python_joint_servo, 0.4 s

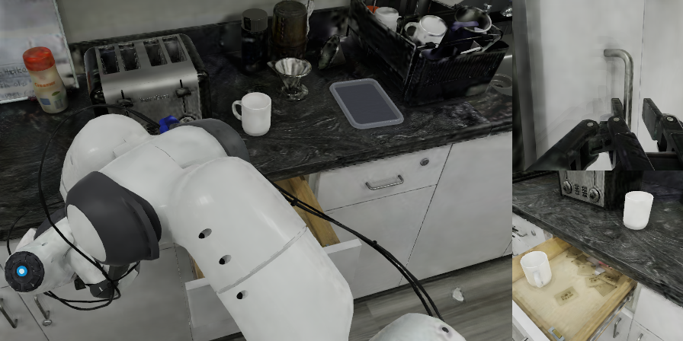R joints 27 56 6 -93 -95 150 27, 636 345 -127, 63 -14 -76, -77 0 -64, 26. Camera -114 160 773, 70 -22 -68, -30 -95 0
arm.servo_j([0.475, 0.977, 0.105, -1.622, -1.658, 2.612, 0.468])
arm.gripper.move(0.026)

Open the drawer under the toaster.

arm.servo_j([0.462, 0.979, 0.111, -1.618, -1.661, 2.643, 0.464])
arm.gripper.move(0.000)
